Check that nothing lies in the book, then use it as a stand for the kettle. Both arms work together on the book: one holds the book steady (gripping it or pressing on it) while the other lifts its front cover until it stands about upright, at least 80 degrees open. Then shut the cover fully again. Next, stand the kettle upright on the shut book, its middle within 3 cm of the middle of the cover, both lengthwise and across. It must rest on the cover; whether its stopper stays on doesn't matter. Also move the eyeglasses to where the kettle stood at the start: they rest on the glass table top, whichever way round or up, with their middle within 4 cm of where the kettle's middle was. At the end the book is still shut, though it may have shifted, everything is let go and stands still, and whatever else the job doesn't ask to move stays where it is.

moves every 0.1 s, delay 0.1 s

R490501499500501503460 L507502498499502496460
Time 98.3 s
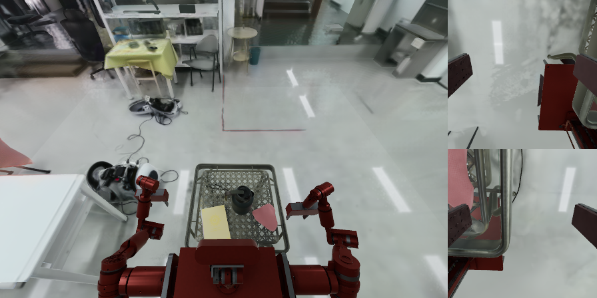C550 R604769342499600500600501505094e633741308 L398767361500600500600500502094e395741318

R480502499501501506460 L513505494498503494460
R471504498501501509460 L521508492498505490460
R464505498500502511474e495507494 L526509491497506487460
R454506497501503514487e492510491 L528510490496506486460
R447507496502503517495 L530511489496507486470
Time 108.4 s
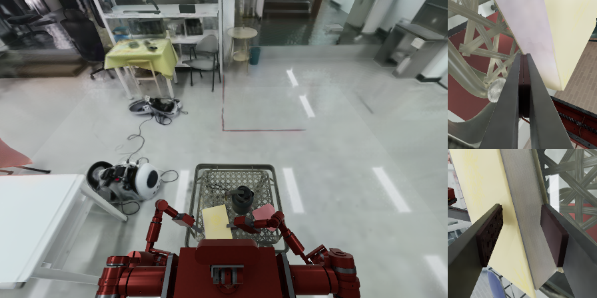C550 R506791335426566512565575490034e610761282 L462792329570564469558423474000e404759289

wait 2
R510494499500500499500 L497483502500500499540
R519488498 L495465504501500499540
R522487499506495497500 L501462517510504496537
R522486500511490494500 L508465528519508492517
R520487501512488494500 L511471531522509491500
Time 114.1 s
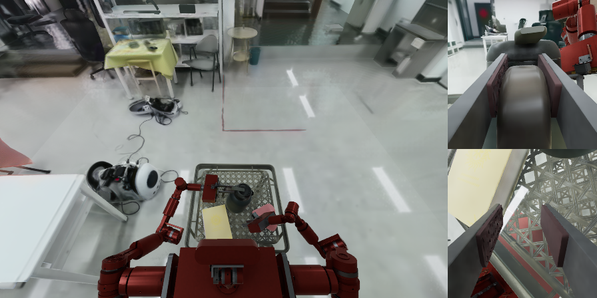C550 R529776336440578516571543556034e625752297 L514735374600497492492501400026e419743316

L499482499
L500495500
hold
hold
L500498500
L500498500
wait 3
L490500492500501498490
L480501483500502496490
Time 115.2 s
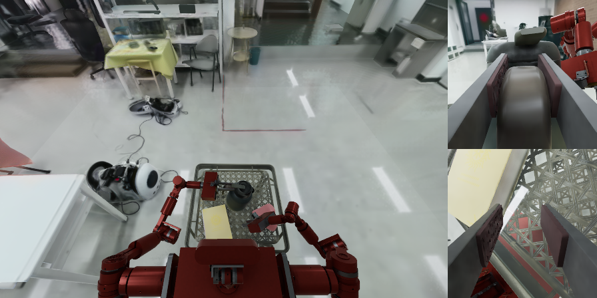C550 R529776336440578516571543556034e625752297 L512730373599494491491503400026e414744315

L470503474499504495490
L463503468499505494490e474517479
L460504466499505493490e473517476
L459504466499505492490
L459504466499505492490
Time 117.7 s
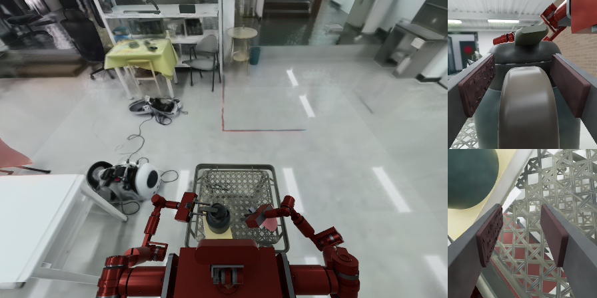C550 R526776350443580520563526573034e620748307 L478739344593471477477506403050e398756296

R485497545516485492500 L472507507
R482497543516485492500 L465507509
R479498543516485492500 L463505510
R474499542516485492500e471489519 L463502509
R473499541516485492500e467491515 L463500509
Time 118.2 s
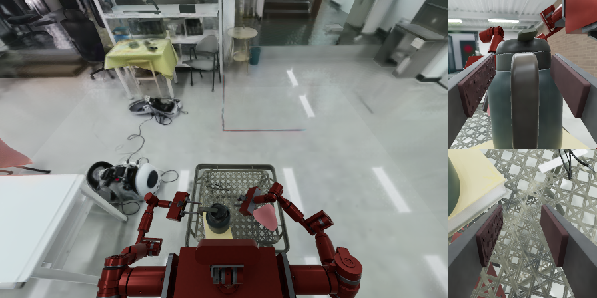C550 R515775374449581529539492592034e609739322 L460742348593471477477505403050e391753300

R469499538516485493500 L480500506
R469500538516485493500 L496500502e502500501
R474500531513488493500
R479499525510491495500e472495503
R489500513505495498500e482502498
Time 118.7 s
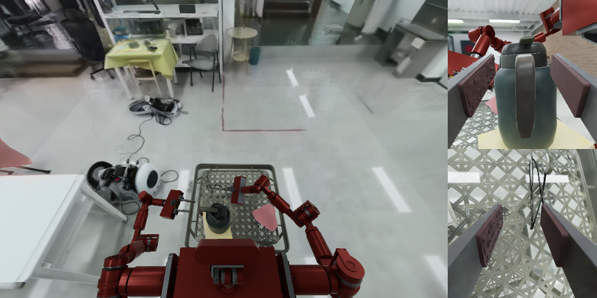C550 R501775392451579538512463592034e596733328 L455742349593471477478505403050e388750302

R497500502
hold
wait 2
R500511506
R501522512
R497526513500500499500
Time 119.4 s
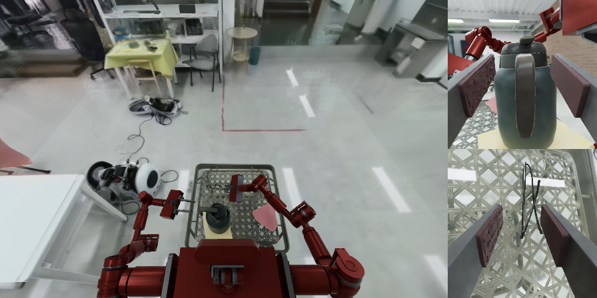C550 R501780396451578538512463592034e590734327 L455742349593471477478505403050e388750302

R492526512e479505493
R489521510e477504493
R489518508
R490514506
R492510504
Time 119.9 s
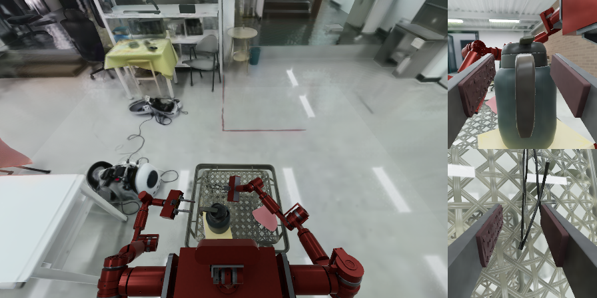C550 R496791401451579538511463592034e583735325 L455742349593471477478505403050e388751302

R496505502
hold
hold
hold
R500500500500500500466
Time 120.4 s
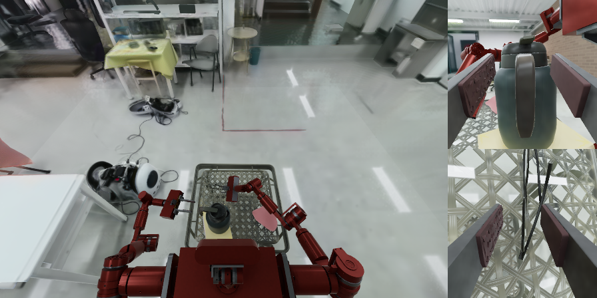C550 R495793401451579538511463592034e581734325 L455742349593471477478505403050e388751302

R500500500500500500466
R500500500500500500482
hold
hold
hold
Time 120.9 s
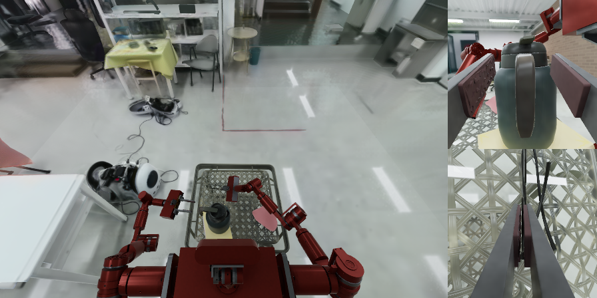C550 R495792401451579538511463592002e584736324 L455742349593471477478505403050e388751302

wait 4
R508487493
R516475486
R529483474
R540493463
R546500460e543527472
R545502460e541524469
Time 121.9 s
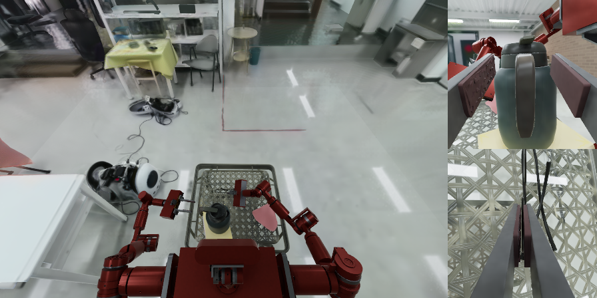C550 R510785386451578538511462592002e600742318 L455742349593471477478505403050e388751302

R541503462
R540503464
R529507474
R520513483
R513516489
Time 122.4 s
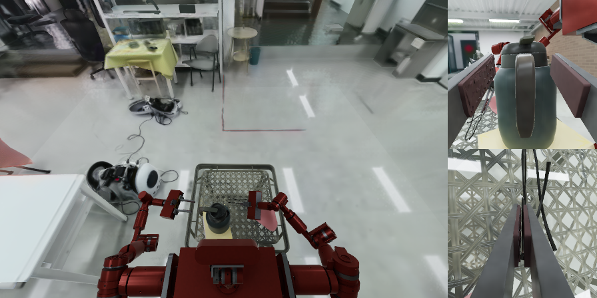C550 R528788370451579538511463592002e616750306 L455742349593471477478505403050e388751302

R509519492
R504511496
R501503498
hold
hold
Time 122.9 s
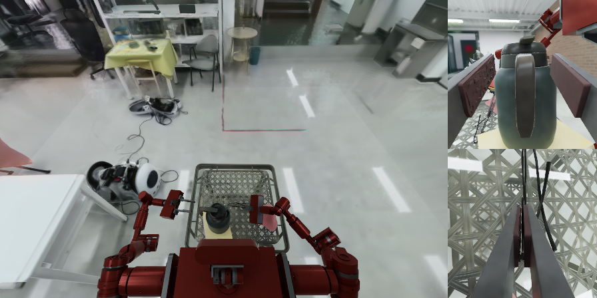C550 R530792367451579538511463592002e619752301 L455742349593471477478505403050e388751302

R501500501500500500535
R501500501500500500535
R500500500500500500521
hold
hold
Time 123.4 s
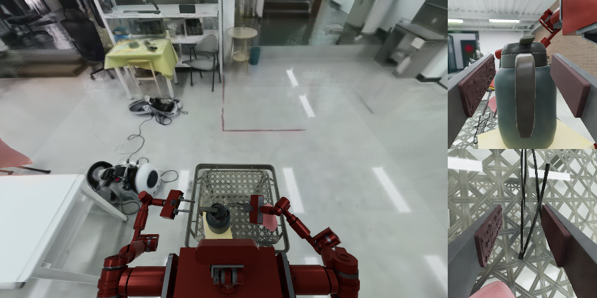C550 R530792367451579538511463592036e620752301 L455742349593471477478505403050e388751302

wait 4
R506489495
R512477490
R515469488
R517466487
R519462486
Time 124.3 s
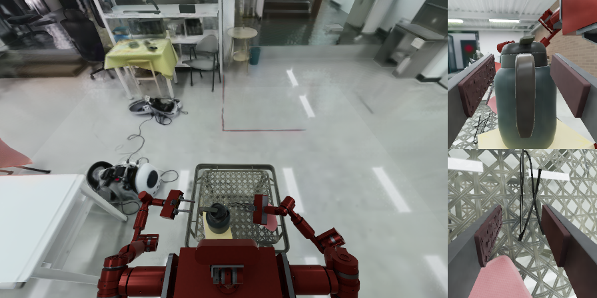C550 R536780363451579538511463592036e624749303 L455742349593471477478505403050e388751302

R520457485
R517463487
R514471491
R507485496
R501497499
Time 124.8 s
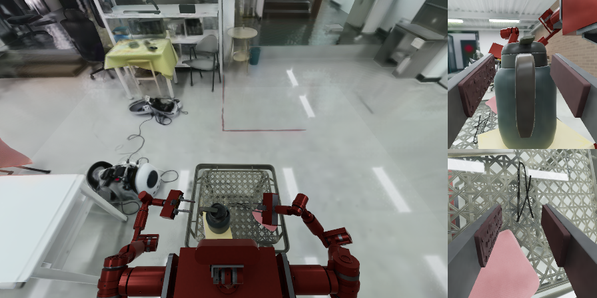C550 R544762357451578538511462592036e629745307 L455742349593471477478505403050e388751302

hold
hold
hold
hold
hold
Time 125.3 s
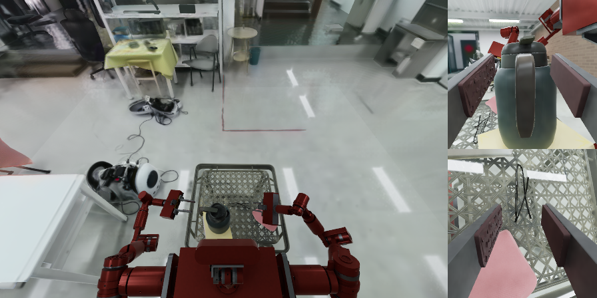C550 R544763357451578538511462592036e629744307 L455742349593471477478505403050e388751302

hold
hold
hold
hold
hold
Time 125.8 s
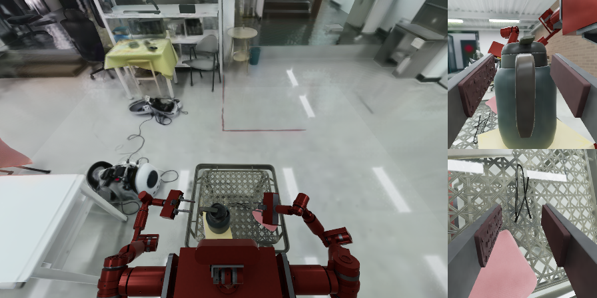C550 R544763357451578538511462592036e629744307 L455742349593471477478505403050e388751302

hold
hold
hold
hold
hold
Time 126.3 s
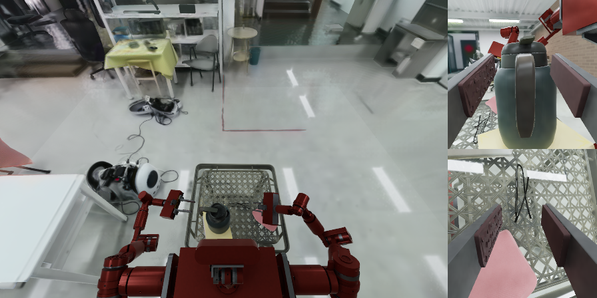C550 R544763357451578538511462592036e629744307 L455742349593471477478505403050e388751302

done
